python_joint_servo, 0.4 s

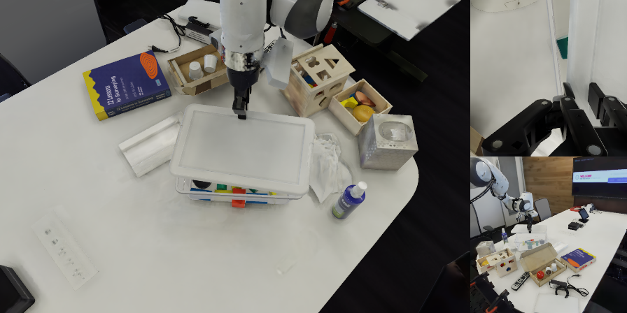R joints 22 50 -6 -83 12 137 61, 707 233 217, 5 11 -99, 79 60 10, 22. Camera 1058 588 941, -31 -34 -89, -74 67 0
arm.servo_j([0.380, 0.879, -0.104, -1.444, 0.209, 2.398, 1.063])
arm.gripper.move(0.022)

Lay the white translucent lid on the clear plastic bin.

arm.servo_j([0.383, 0.964, -0.109, -1.422, 0.195, 2.470, 1.020])
arm.gripper.move(0.000)
